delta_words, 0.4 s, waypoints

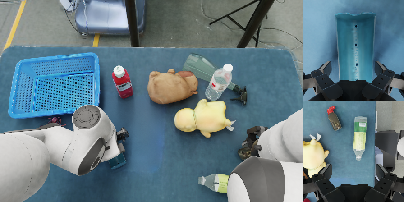R 231 566 68, -1 100 -2, -8 -2 -100, 85. L -173 834 176, 0 100 0, -91 0 -41, 85. Camera 860, -2 92 39, 100 2 0

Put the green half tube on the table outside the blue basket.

L left 1 up 68 near 8 tipaway 0 close 1
